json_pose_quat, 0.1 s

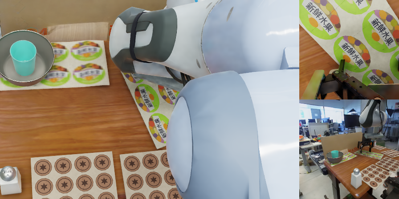R 621 -25 3, 1 1 -100, 31 95 2, 85. Camera 159 196 861, 43 -20 -88, -8 -98 19
{"arm": {"position": [0.621, -0.025, 0.003], "rotation": [0.004, 0.159, 0.987, 0.008], "gripper": 0.085}}

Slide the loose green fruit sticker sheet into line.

{"arm": {"position": [0.599, -0.036, -0.019], "rotation": [-0.016, 0.269, 0.963, -0.001]}}
